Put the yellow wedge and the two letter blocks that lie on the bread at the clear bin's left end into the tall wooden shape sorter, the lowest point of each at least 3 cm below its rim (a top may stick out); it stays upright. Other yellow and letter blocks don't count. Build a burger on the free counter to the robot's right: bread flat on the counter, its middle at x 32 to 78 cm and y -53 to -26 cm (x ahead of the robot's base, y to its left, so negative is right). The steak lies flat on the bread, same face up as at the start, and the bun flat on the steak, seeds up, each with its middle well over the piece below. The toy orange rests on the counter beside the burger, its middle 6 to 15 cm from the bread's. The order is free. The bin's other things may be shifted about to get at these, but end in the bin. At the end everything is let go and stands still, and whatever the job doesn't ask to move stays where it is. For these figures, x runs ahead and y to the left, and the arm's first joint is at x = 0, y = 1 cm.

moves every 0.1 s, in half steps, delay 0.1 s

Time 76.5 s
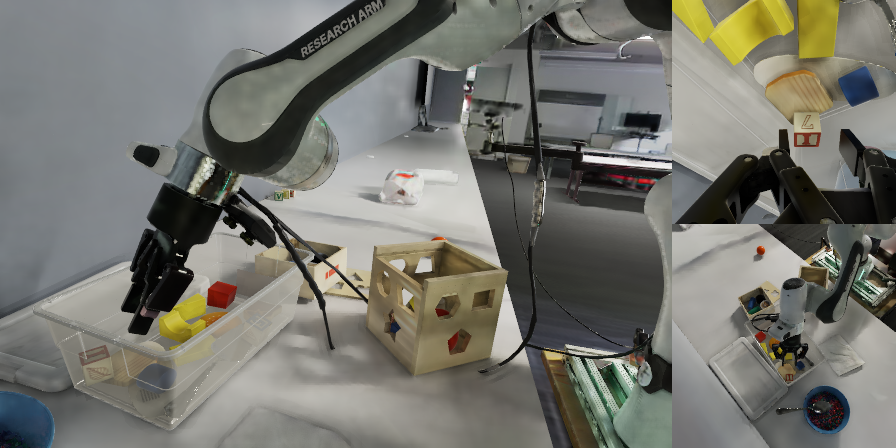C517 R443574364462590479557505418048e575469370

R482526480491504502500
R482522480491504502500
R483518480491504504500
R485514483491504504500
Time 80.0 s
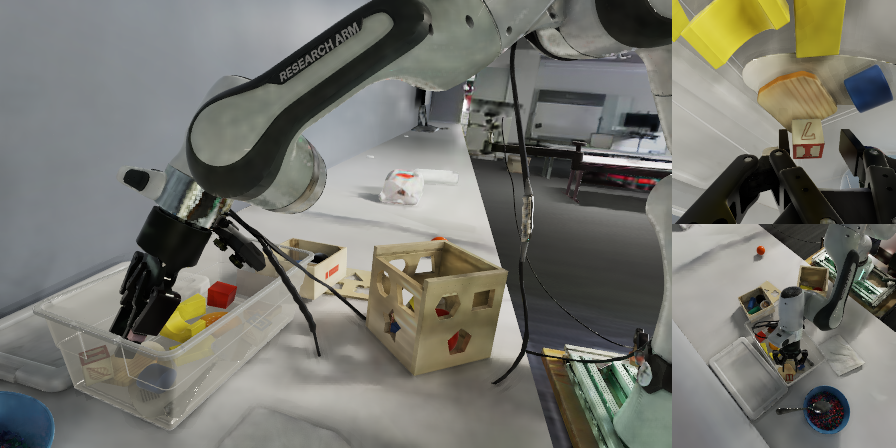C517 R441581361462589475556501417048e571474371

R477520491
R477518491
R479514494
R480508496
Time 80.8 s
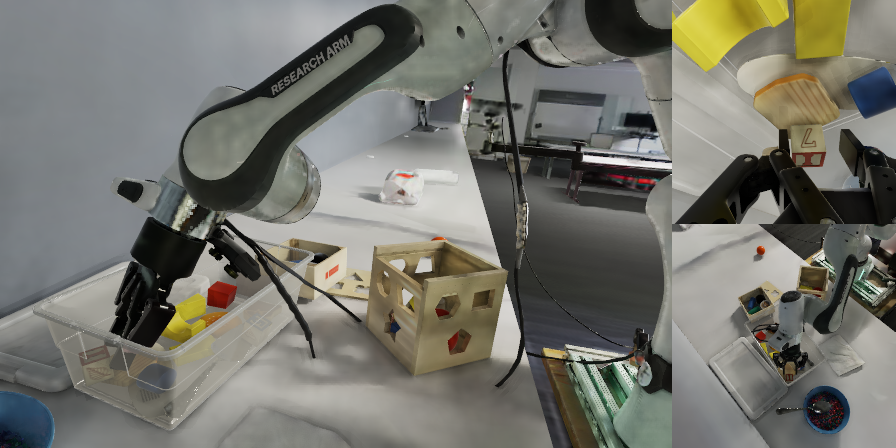C517 R439584360462589475557501418048e569476371

R486504497
R490504498
R494502499
hold
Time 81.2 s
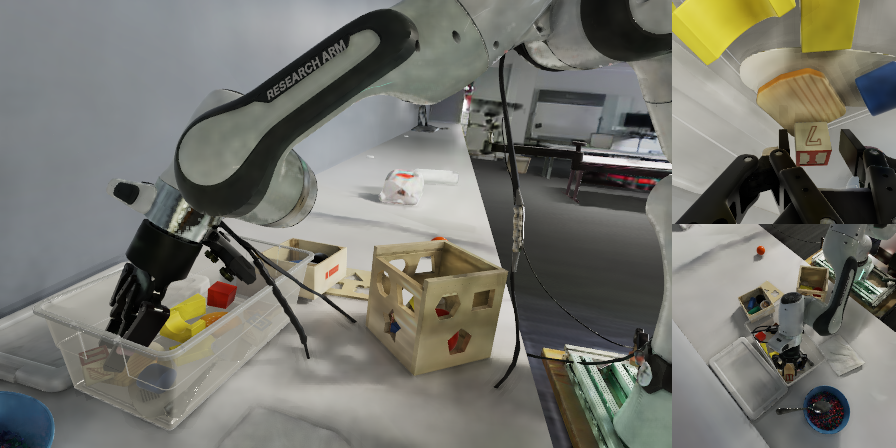C517 R438585360461589475556502417048e568477371

hold
hold
hold
R502498500500502500460
R502498500500502500460
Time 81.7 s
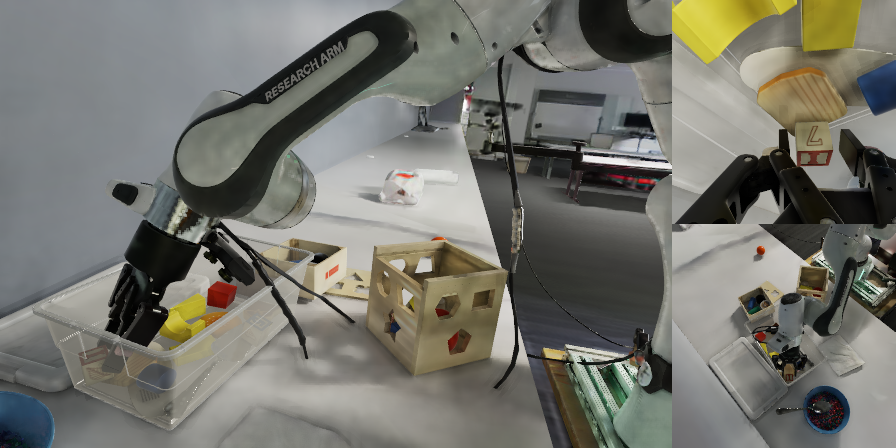C517 R437585360461589475556502417047e568477371

R502498500500502500460
R502498500500500500463
R502498500500500500470
R504498501500500500470
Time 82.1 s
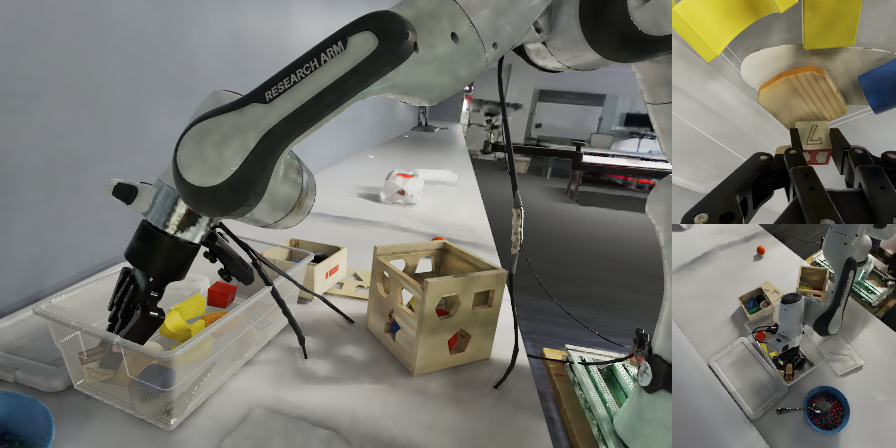C517 R437585360460588476556502417030e568477371

R504498501500500500470
R504498501
R504498501
R504498501
R504498501
R504500501
R504500501
R504500501
R504500501
R504500501
R504500501
R504500501
R502500500
R502500498
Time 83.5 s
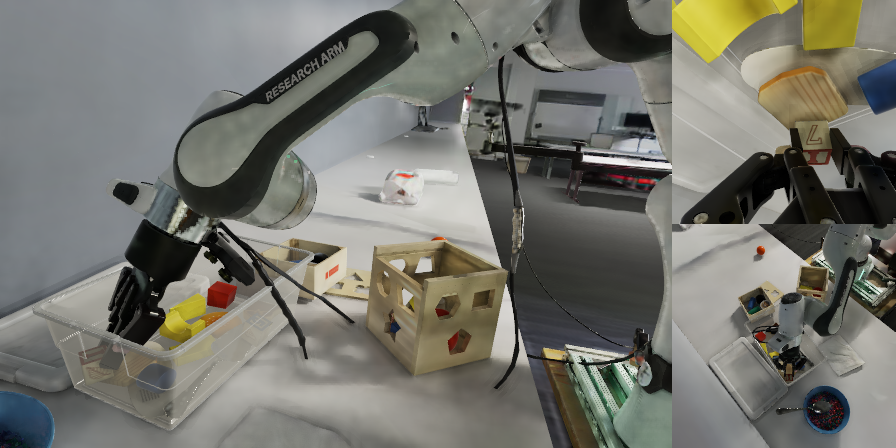C517 R437585360460588476556502417030e568476371

hold
R520460510
R540420522
R567388534500504498490
R590374540501508496490
R616382543501514494490
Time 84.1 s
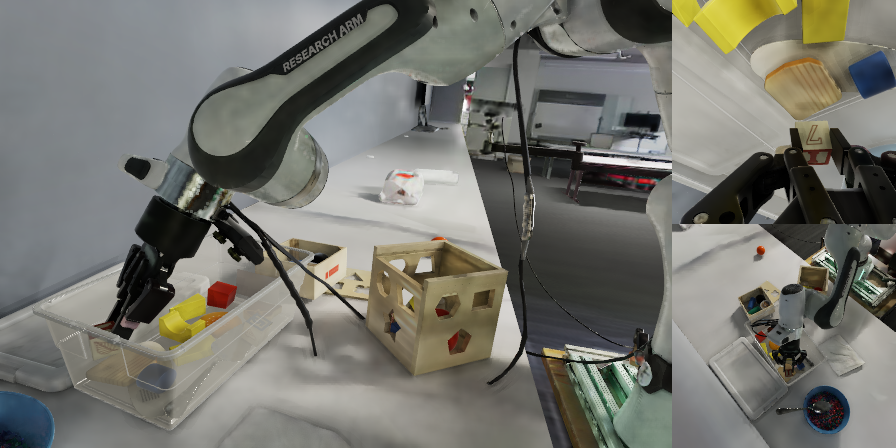C517 R440575363458587476555503416030e574471371

R634398545504518493490
R637428541504520491490
R631450536504522489490
R622464532504524491490
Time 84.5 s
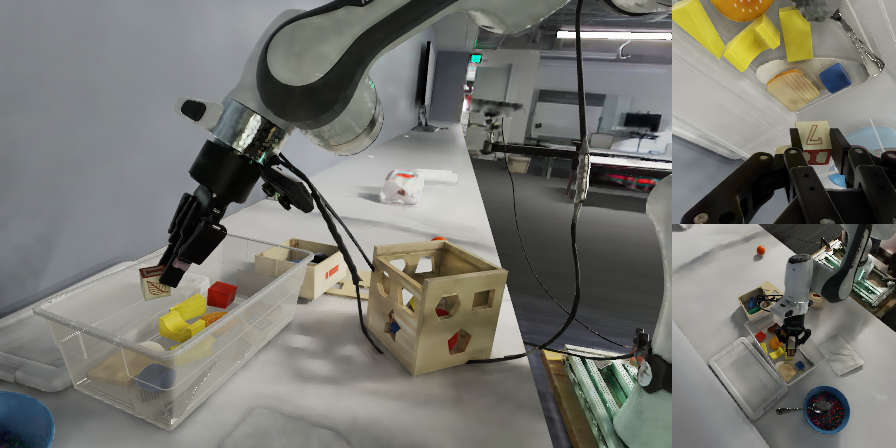C517 R455559369456588479547503412030e591459372

R587478523505518493490
R581484524505520495490
R580486526505522495490
R588486530505526497490
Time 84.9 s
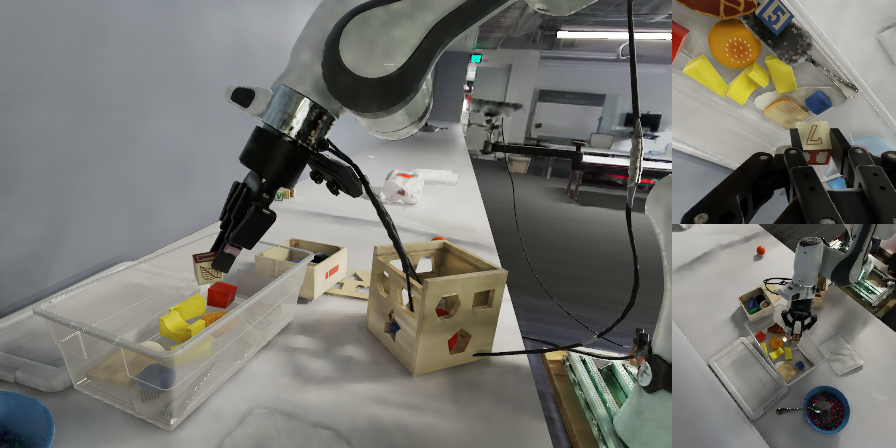C517 R469556372458589484538502408030e604453373

R568486526505520497490
R573484525504522499490
R576482527504524499490
R585482533504528499490
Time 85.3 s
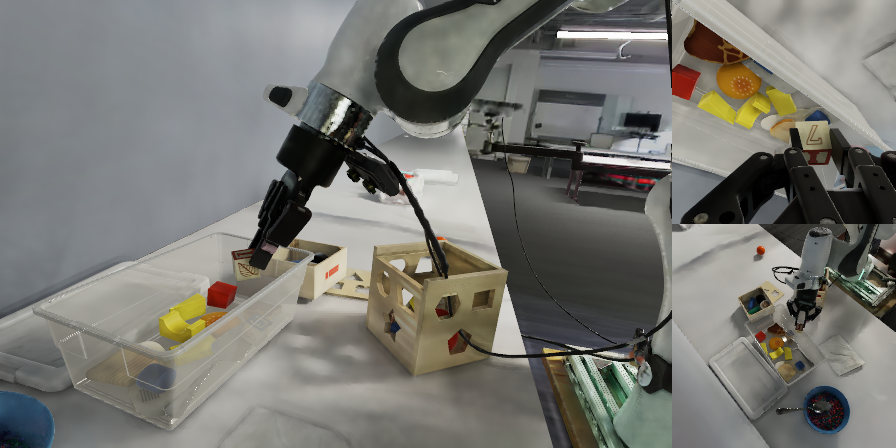C517 R481555374458590489528502404030e614450373

R566484529504522499490
R569480530504522499490
R574480529504524499490
R585480533505526497490
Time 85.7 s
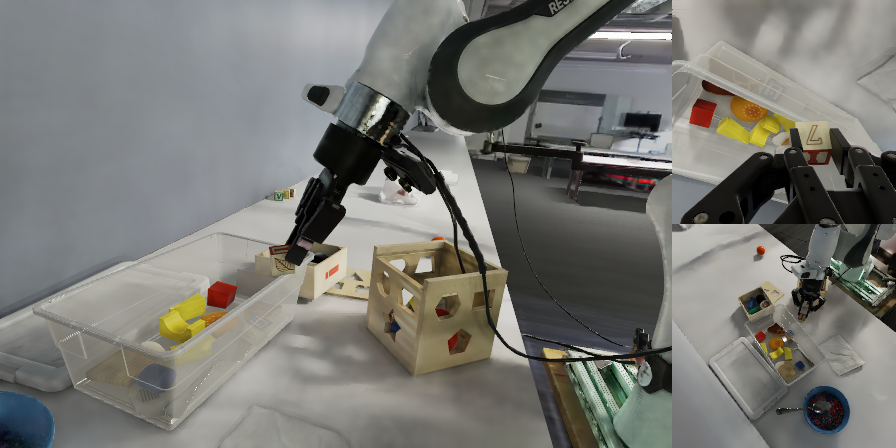C517 R492554378459591494518502402030e625449374

R566482527504520499490
R572480527505522497490
R578480530505524497490
R589478532505528495490
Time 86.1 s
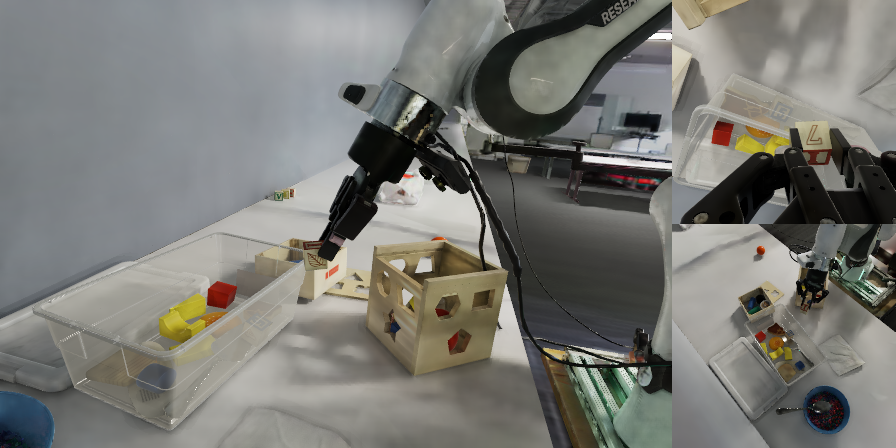C517 R502553380458591499507502400030e637449372

R570480528505522495490
R574476529505524497490
R577476532505526497490
R589476536505528495490
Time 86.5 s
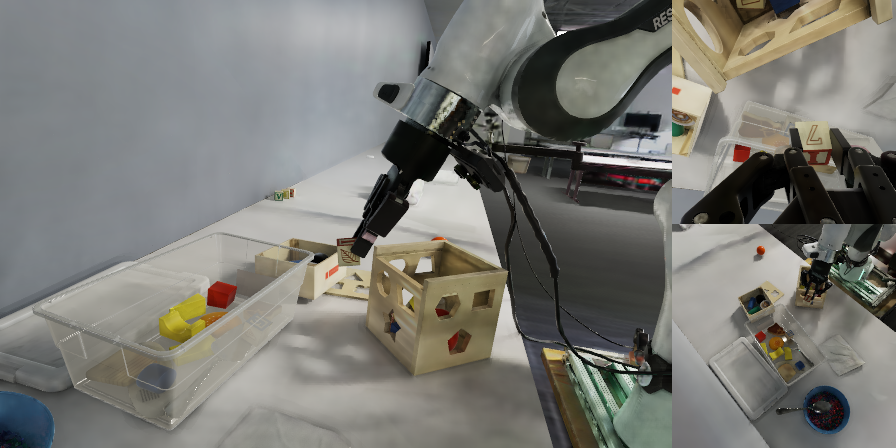C517 R514552383460592503496502400030e649451369

R568478530505522495490
R571474530507524497490
R577474532507526497490
R583474535505528495490
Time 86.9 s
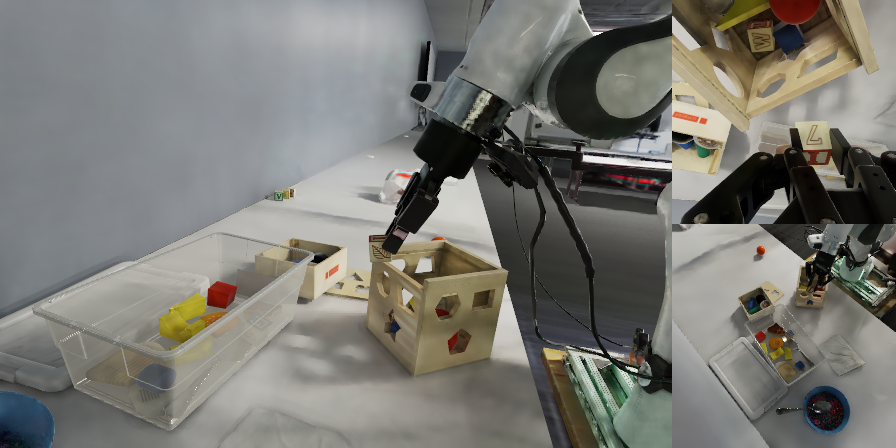C517 R525551386462592507486502401030e661455365

R569474530507524497490
R562472529507520497490
R554474527506518499490
R548476526507518497490
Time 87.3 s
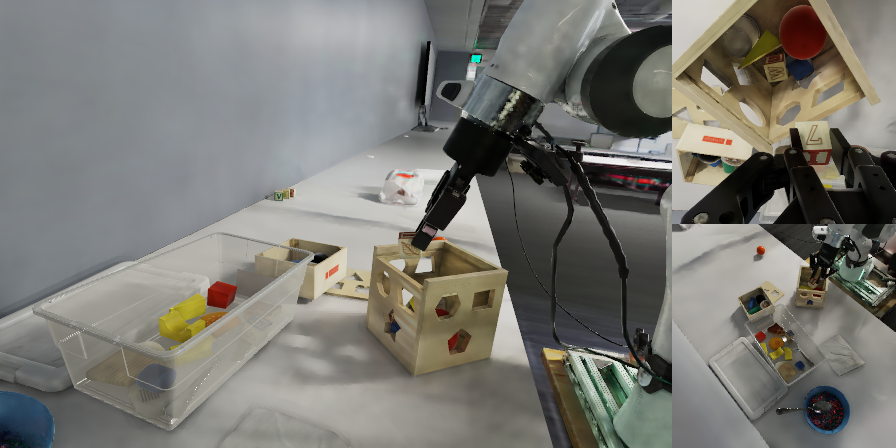C517 R535550389465593511476502403030e672461360

R540476524507516497490
R532476523507514497490
R526478522507512497490
R522478521505512497490
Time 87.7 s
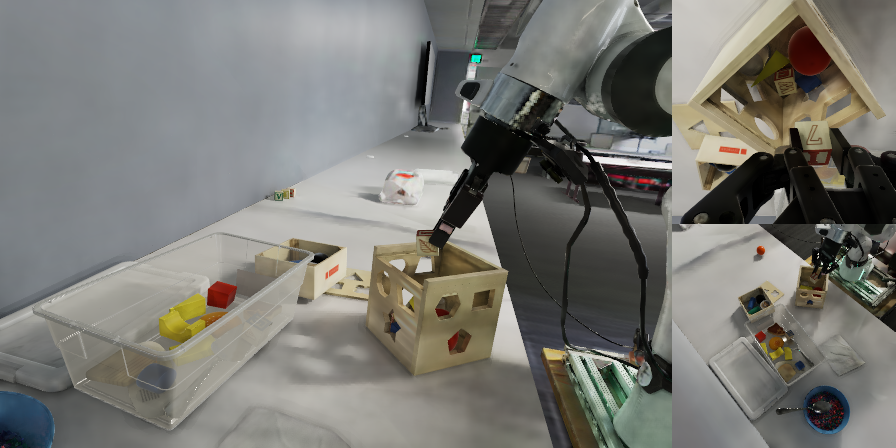C517 R541549390466593513470503405030e678466358

R520478520505512497490
R518478520505512497490
R519478518507510497490
R513478517507508497490
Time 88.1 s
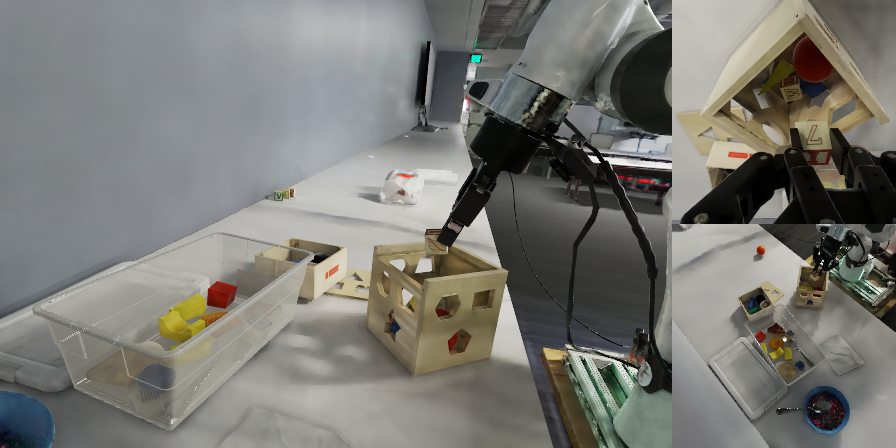C517 R544549391467593514467503406030e681469356

R509480516506506499490
R503480515506506499490
R501480515505506497490
R499480514505506497490
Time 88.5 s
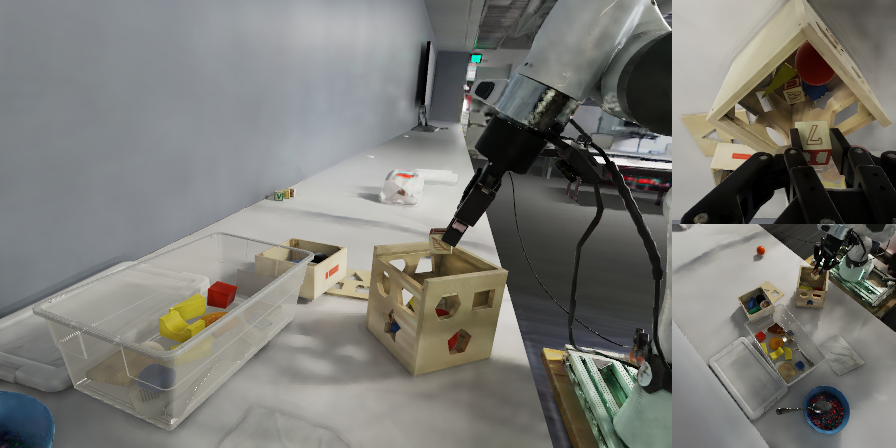C517 R546548392467593515466503406030e683471355

R499480514505506497490
R498480512505504497490
R496482507
R495488503
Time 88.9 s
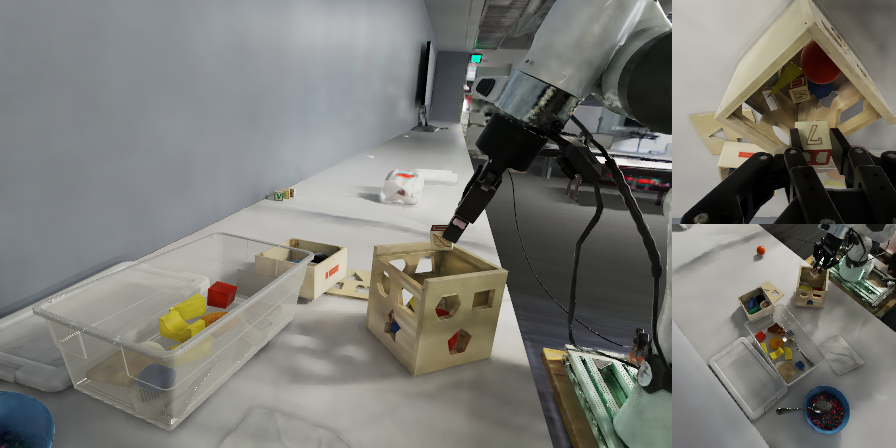C517 R546547393468593517464505407030e683471355

R496494501
hold
R498504500
R498506500
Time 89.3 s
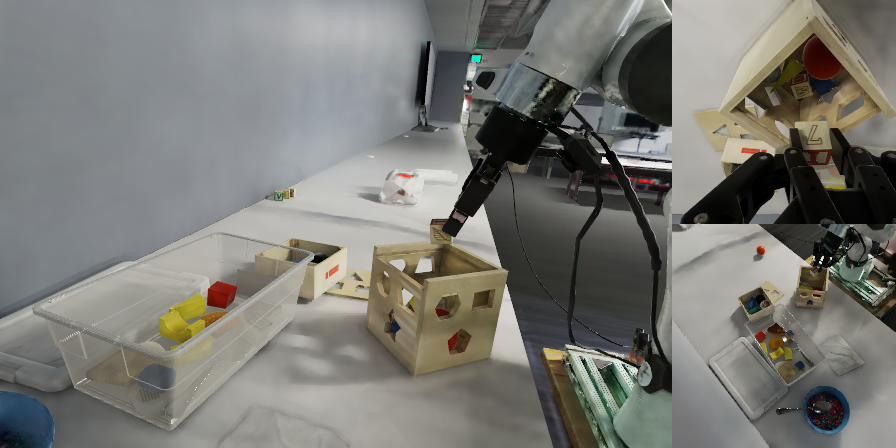C517 R546545393468593518464506407030e683471355

R498504500
hold
hold
hold
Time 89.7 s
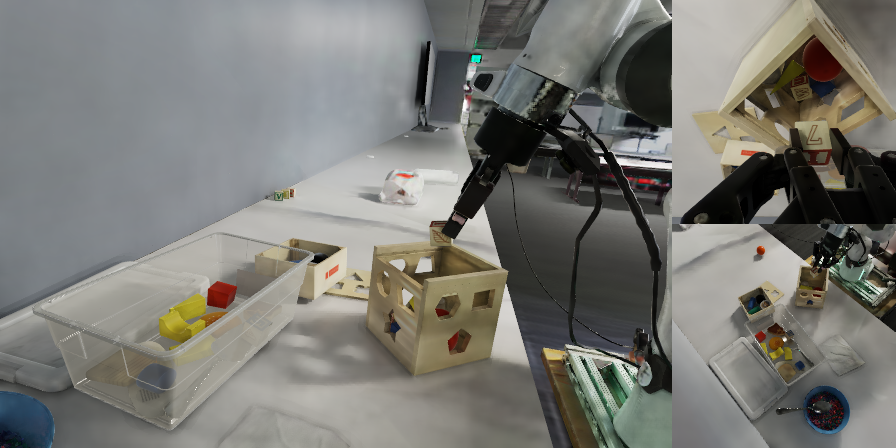C517 R546546393469593518464506407030e682470355

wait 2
R491528506
R482556511
R477570514
R475590515
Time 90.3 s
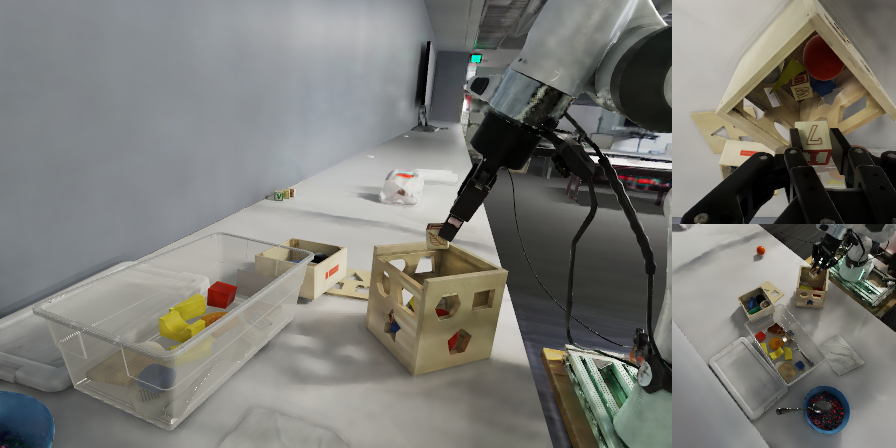C517 R545549394468593518464506407030e680468355

R472596517
R475590515
R477584514
R480572510
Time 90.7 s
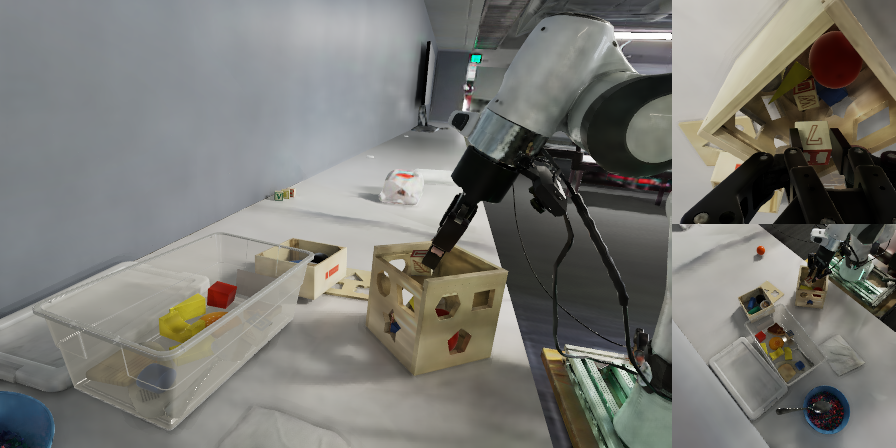C517 R541560396469593518464506407030e669460357

R484562509
R486552507
R491542506
R493534505
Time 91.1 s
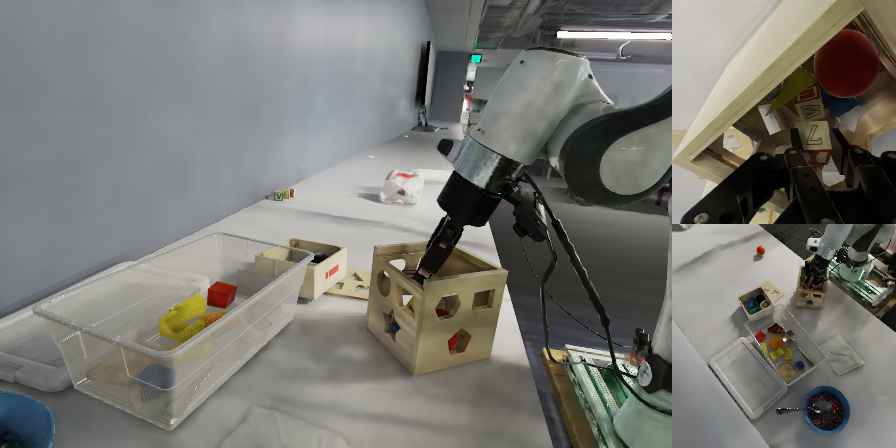C517 R538569398469594517464506407030e658454359

R495528505
R495524505
R495522505
R495522505
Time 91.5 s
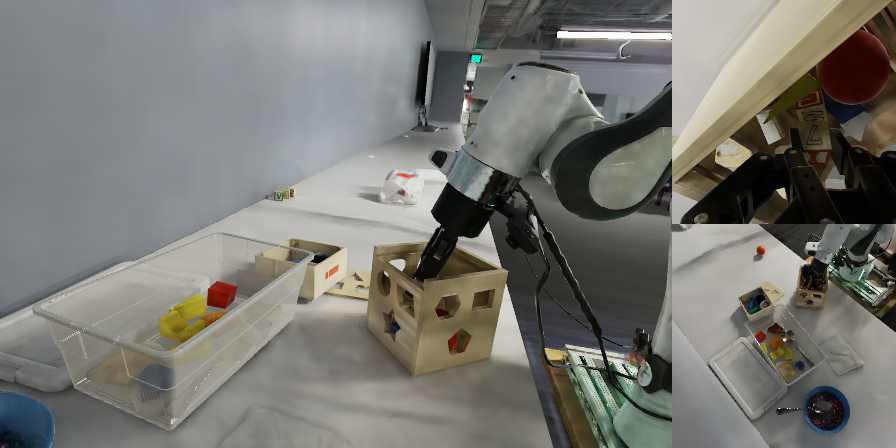C517 R537573398470594517464506407030e652452360

R495518503
R497514504
R500508502
hold
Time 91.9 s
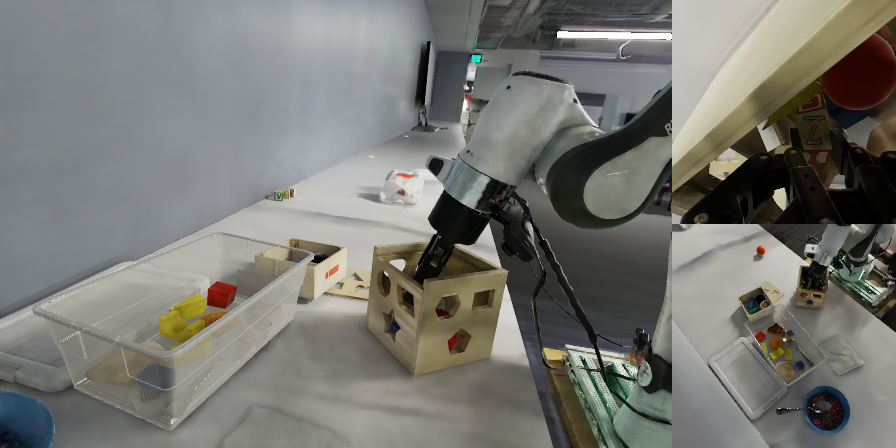C517 R536576399470594517464506407030e648451361

hold
hold
hold
hold
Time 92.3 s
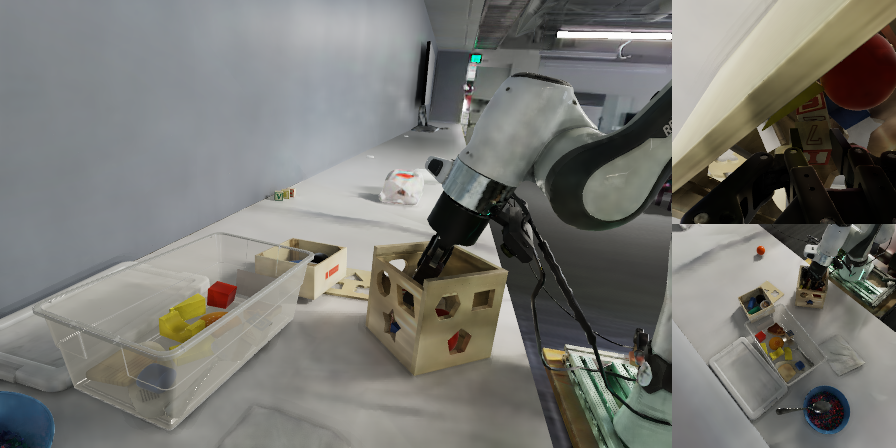C517 R536576399469594517464506407030e648451361

R504500501500502502514
R504500499500502502512
R504498499500502502512
R504496499500500500507
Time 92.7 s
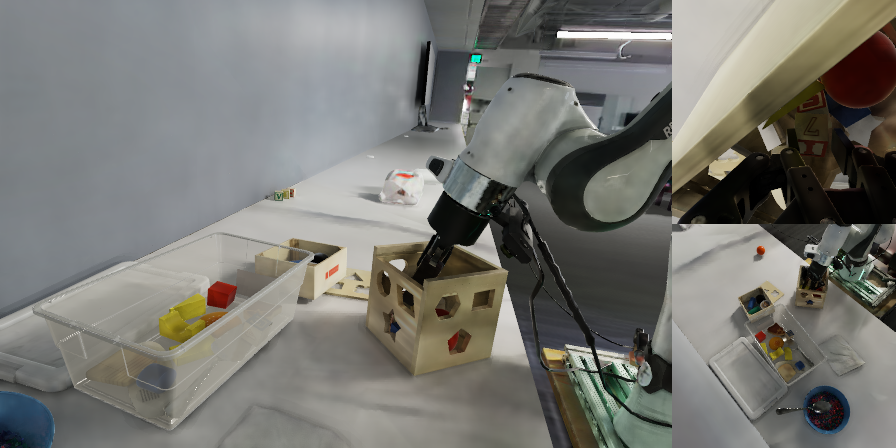C517 R536576399469593518463505407038e648451361

R518456491
R529416485
R541378478
R547352470
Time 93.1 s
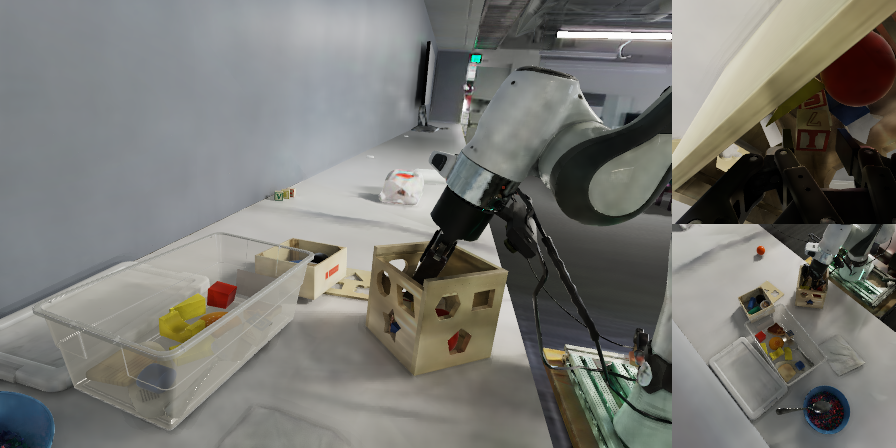C517 R538572399470593519463507407042e653453359

R538382471
R530424473495498505500
R519466475491498502500
R514492478490498500500
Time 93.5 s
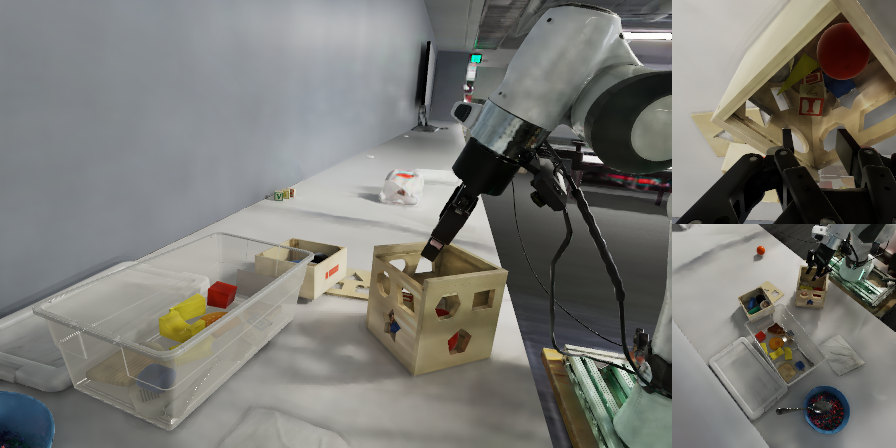C517 R541555398468592523462509408042e672462355

R511502478488496498500
R508504479488496498500
R505500483492496498500
R504498489494496499500
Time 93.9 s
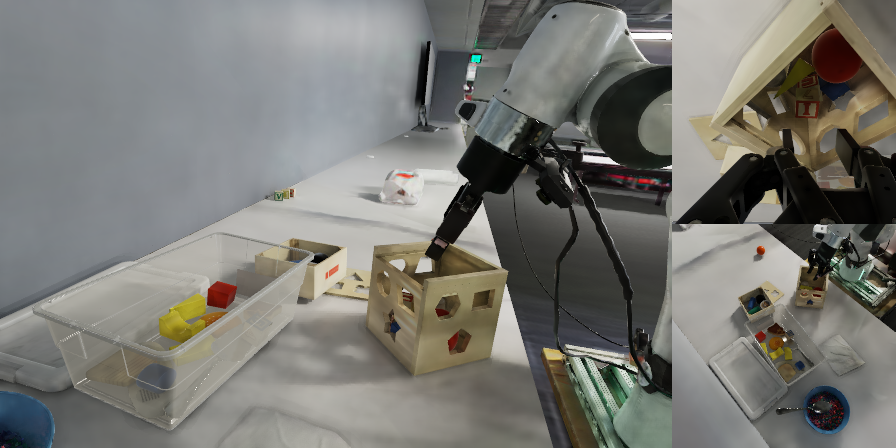C517 R542556396468593520462507408042e674464355

R503496495
R502496498
hold
hold
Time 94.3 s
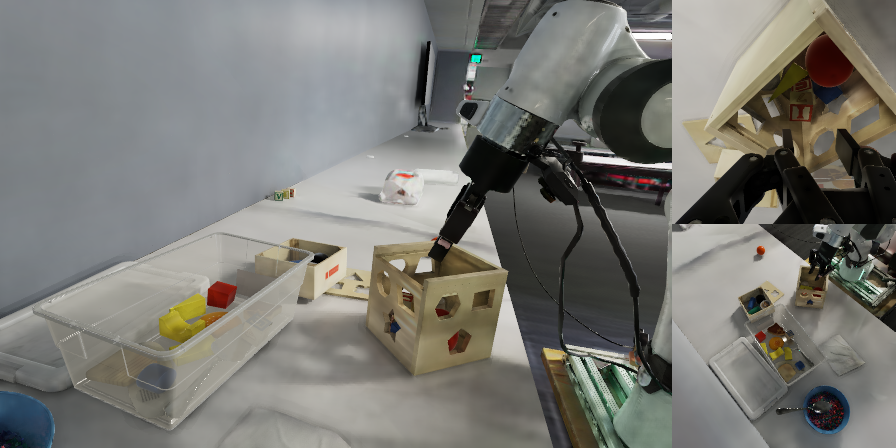C517 R543555395468593517463505407042e675464356

hold
hold
hold
R471502492500500500540
R442502484498498498540
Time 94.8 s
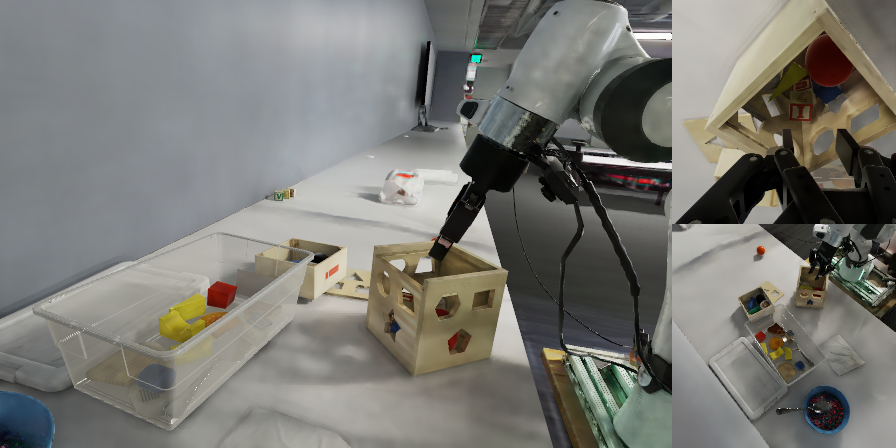C517 R543555395468593517464505407043e675464356

R413502475496496497538
R413504477496498497530
R401508474497498495521
R393510473497500495513
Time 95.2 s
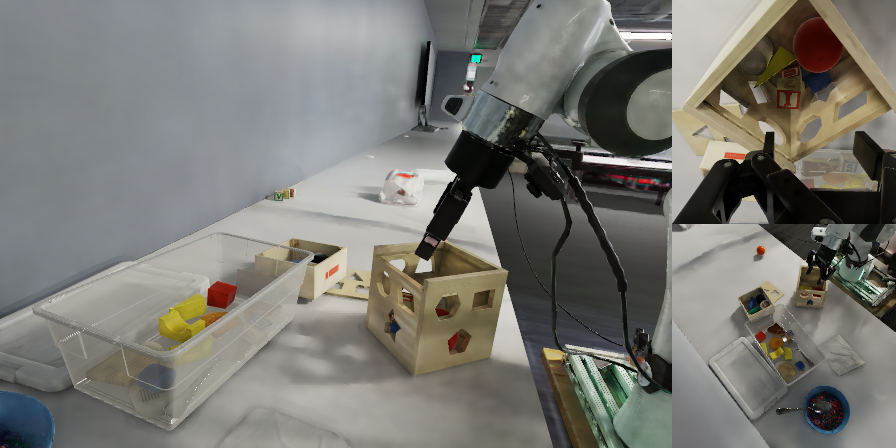C517 R536554393468594516466504406073e668459359

R384510467495500497500
R400510470
R396512469495500497500
R392512468
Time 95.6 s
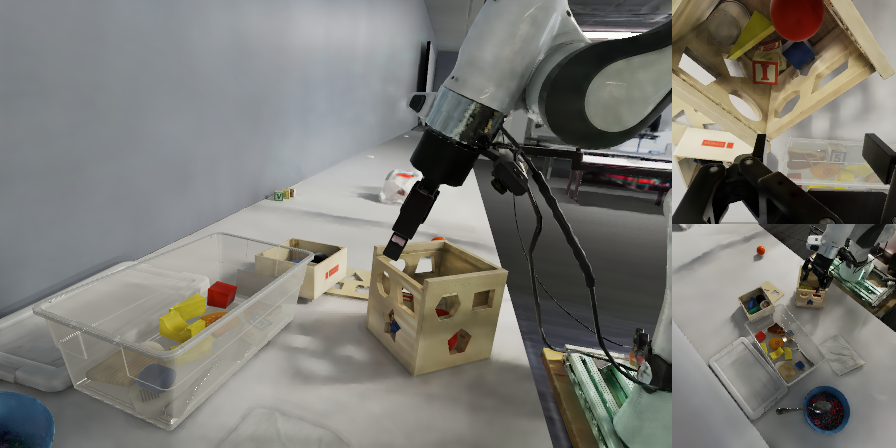C517 R525554389470594514468504405082e654453362

R385510465494498499500
R400510470
R398512472
R392512468496500499500
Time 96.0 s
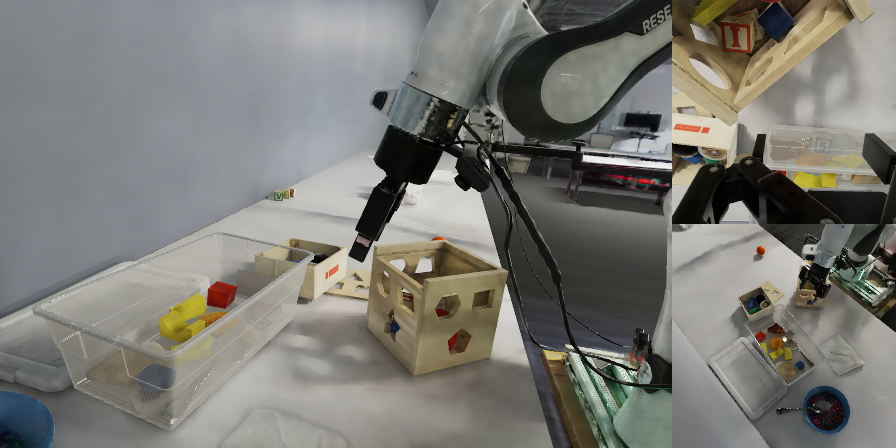C517 R513554386471595511470502405082e641450365

R385512465496500499500
R400512472
R399514474496500497500
R397514475496500497500
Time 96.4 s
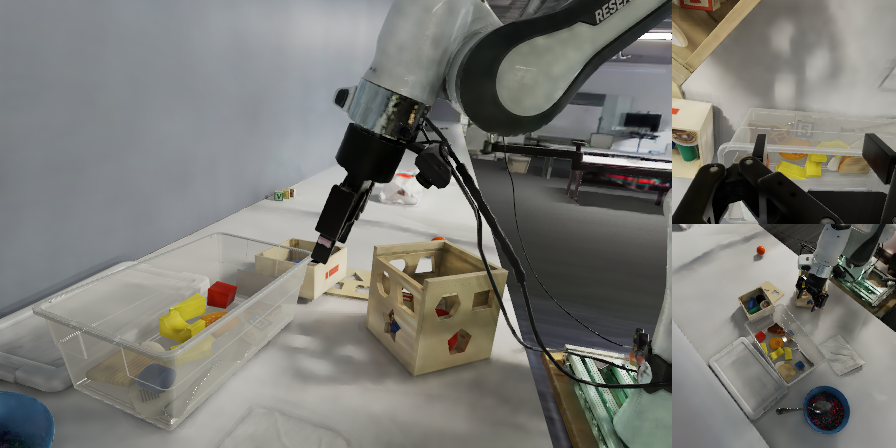C517 R501555381471595508472500404082e629449367

R389512472497498495500
R407512477
R403514475
R401514474501500496500
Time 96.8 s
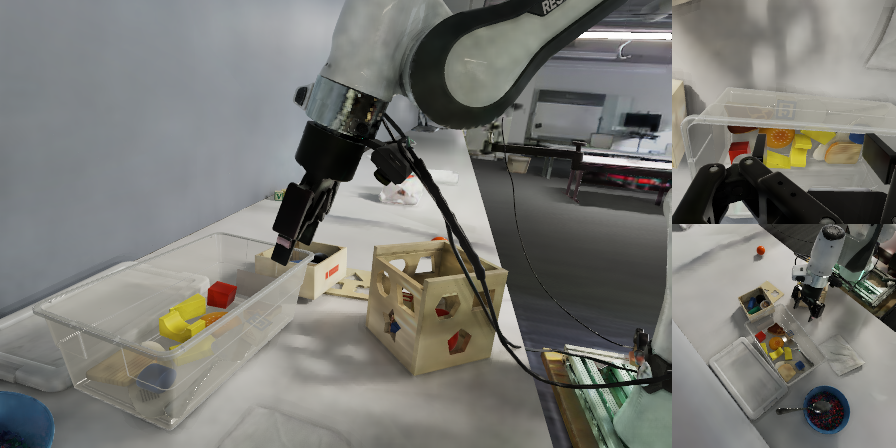C517 R489555378472596505474497404082e617449370

R392512470499500496500
R407512473
R405514475499500496500
R401516474499498496500
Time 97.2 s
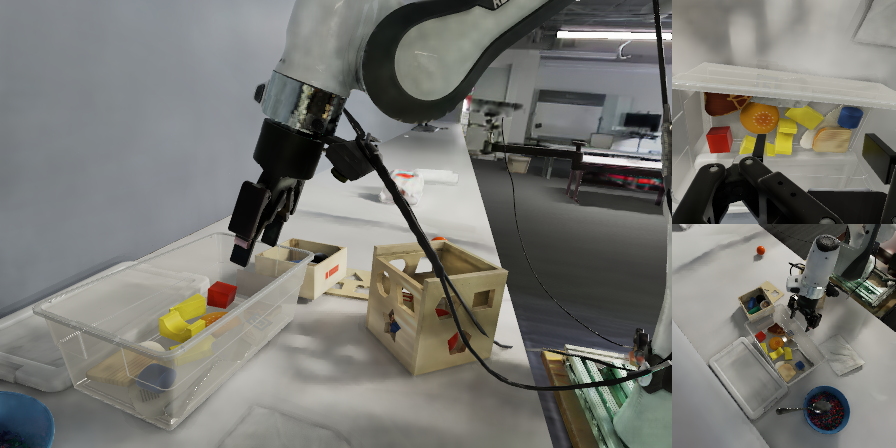C517 R477555374473596503475496403082e607452373

R392518470
R407518473501500496500
R405530473499500496500
R405540473
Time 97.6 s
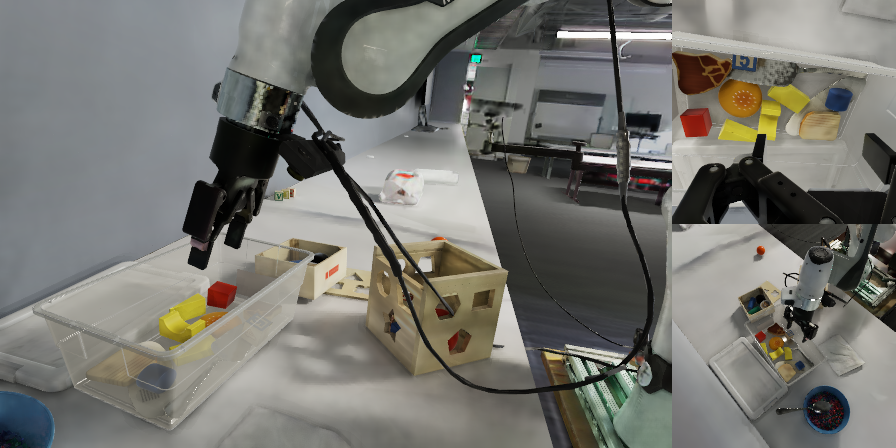C517 R466556371474597501478495403082e596456375

R398548472499500496500
R413544477
R420560480
R428574484501502496500
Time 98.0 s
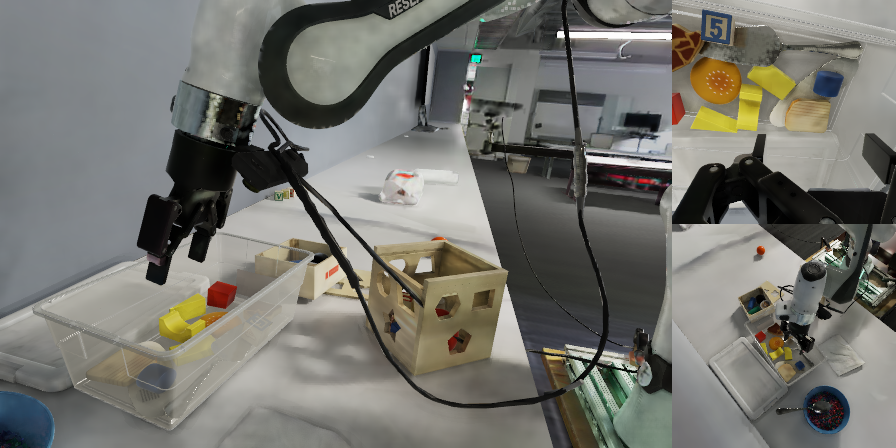C517 R455560367476597498479493402082e585462376

R434582485
R445570489
R454568493
R462562497
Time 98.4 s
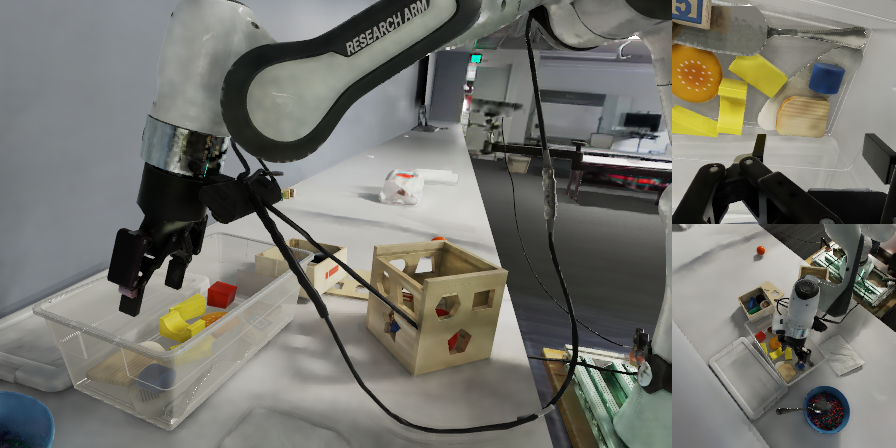C517 R449570365478597497480493402082e577468377

R468558498
R472548498504504503500
R474542499503504505500
R476538499503504505500
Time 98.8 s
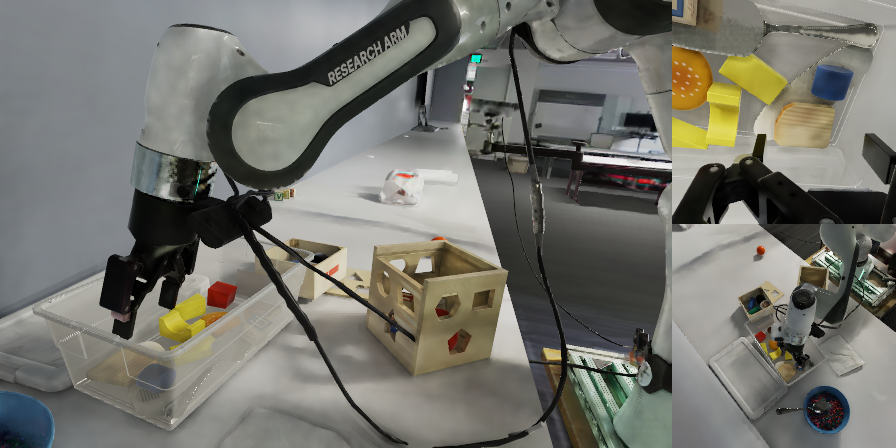C517 R447576365479598497480493402082e573472378

R478534500505504505500
R480532500505504505500
R482530498505504505500
R482530498503504505500
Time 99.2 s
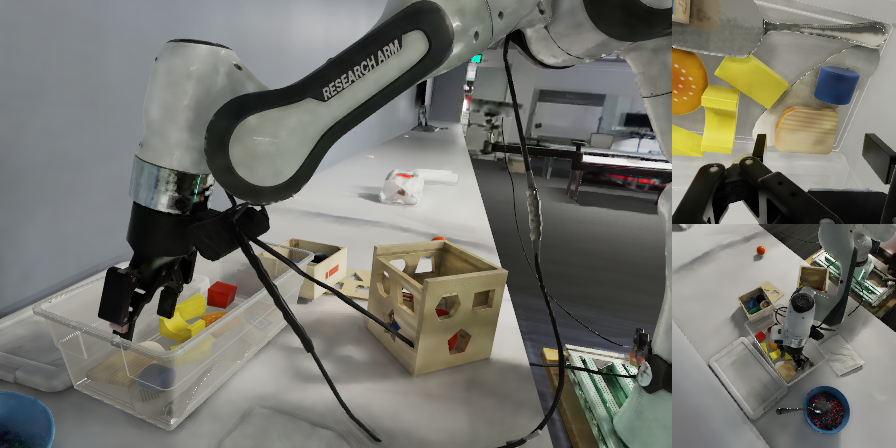C517 R446580365479598497480493402082e571474378

R482532500503504505500
R484528501503504505500
R484524501505504505500
R484518501505504505500
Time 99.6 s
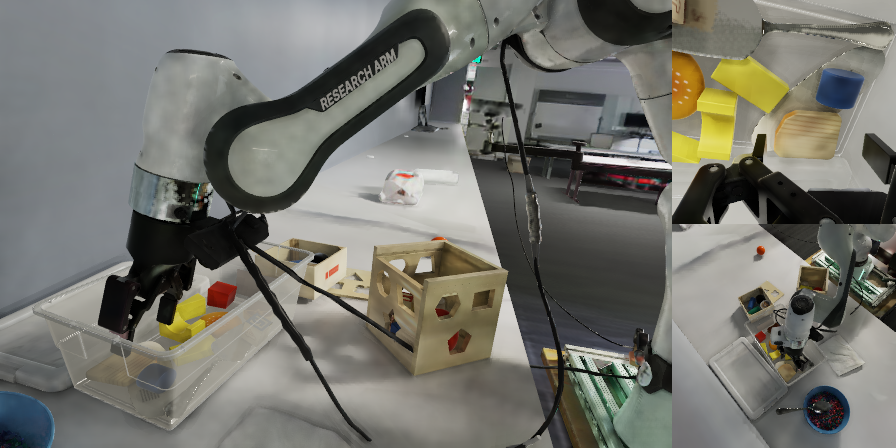C517 R446582365479598497480492402082e570475378

R484516499505504505500
R484514499503504505500
R484514499503504505500
R488514500
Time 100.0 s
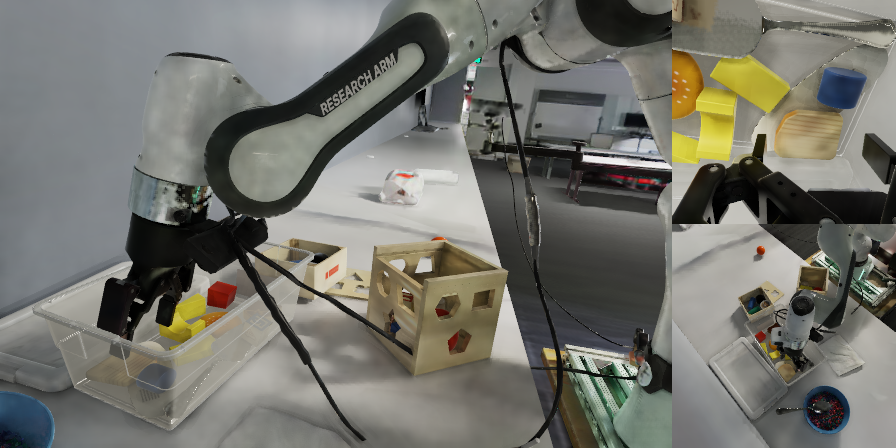C517 R446583365478598498480493402082e570475378

R490510500
R494504501
hold
hold
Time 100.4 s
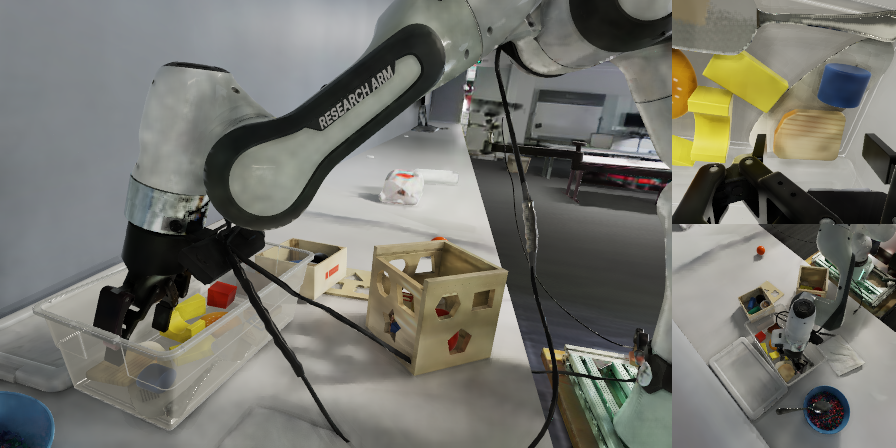C517 R444585365477597499479494403082e569476378

hold
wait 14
R502510498
R502520498
R500520498
